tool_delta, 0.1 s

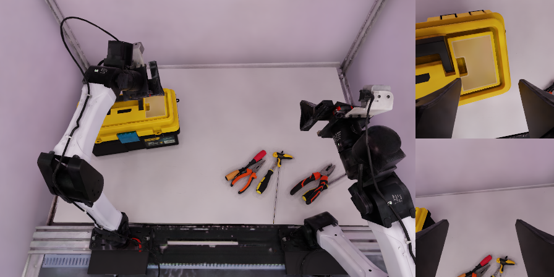R 254 549 402, -10 1 99, 97 21 10, 89. L -207 714 581, 22 76 61, 97 -26 -3, 74. Camera 975, -3 87 50, 100 3 0

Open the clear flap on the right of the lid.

R500500500 L498492513511502483501
